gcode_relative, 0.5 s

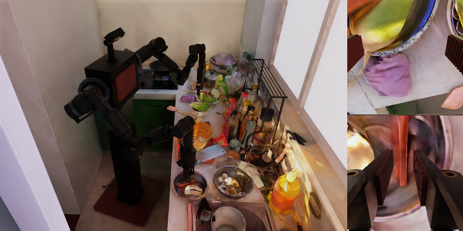R 527 -349 58, 1 -1 -100, -71 70 -1, 24. L 371 468 106, 0 1 -100, 1 -100 -1, 86. Camera 781 -1239 1084, -28 77 -56, 94 35 0

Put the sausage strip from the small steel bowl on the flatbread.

T1 G91 G1 X-0.6 Y-0.1 Z-7.9 A0.0 B0.0 C0.0 S24.3
